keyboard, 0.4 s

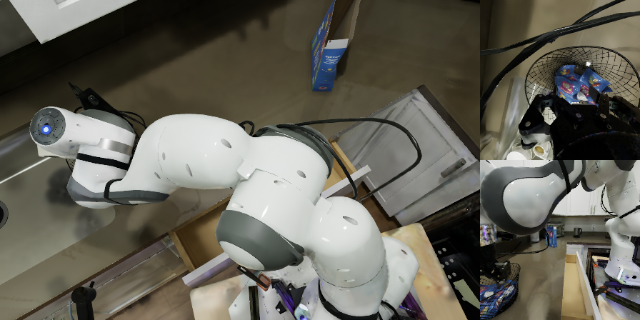R -351 999 402, -2 97 26, 76 18 -63, 78. Camera 1068, 0 94 35, 100 0 0

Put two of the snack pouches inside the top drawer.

> f6 w1 x1
